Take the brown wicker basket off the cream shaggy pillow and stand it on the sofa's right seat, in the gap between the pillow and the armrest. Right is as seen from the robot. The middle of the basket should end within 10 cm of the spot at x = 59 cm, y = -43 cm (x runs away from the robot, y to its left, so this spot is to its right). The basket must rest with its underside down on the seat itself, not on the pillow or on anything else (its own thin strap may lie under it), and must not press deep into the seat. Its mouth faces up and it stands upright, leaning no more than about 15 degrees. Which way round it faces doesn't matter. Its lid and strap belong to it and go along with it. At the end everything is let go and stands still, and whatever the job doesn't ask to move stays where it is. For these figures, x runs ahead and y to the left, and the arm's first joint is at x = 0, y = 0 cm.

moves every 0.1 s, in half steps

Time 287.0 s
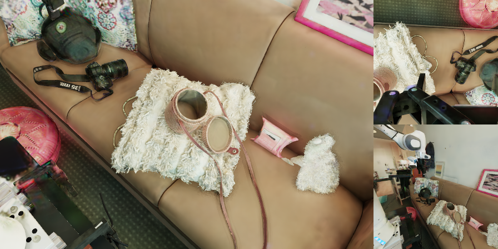C554 R423596396486598515424479561089e387508276

R524518501502500500469
R548534505502500502469
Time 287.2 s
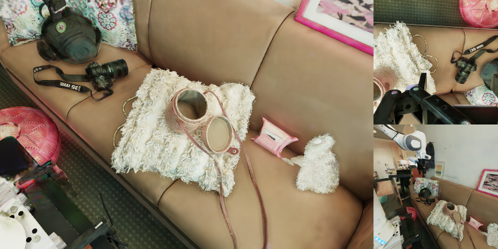C554 R426598395485598516424479561080e388507278

R544530506502500502472
R537526508502498502483
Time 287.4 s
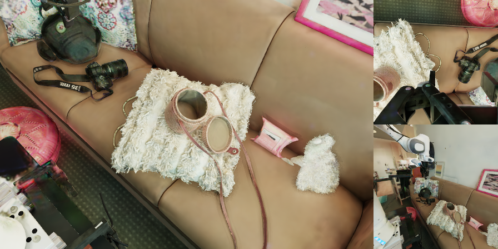C554 R431602396484597516424478561061e391507281

R539526507504498501494
R556540504
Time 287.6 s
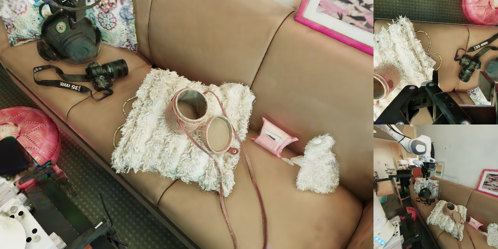C554 R435605396484597517424477560058e392506283

R560546507503498503500
R553538512505498503500
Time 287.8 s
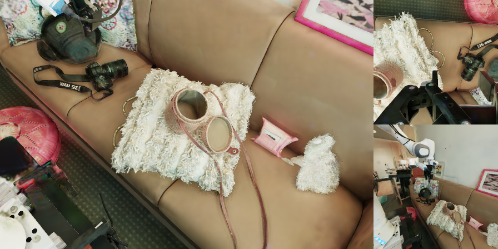C554 R441610397483597518424476560058e396506287

R552534507505498505500
R554538506503498505500
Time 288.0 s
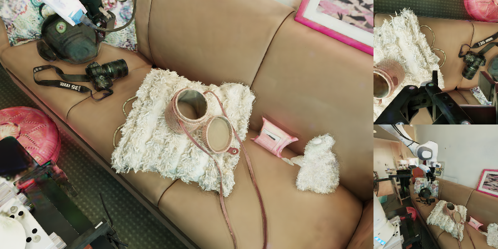C554 R447614397481596519424474559058e399506291

R555538510505498503500
R553538512505498503500
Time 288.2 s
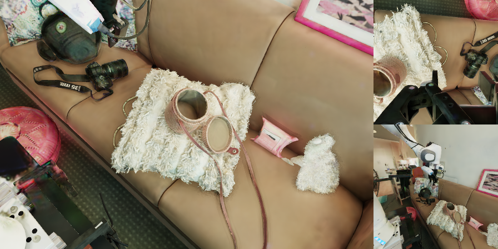C554 R452618398480596520424472558058e403507296

R552540507505498503500
R553540510505498503500
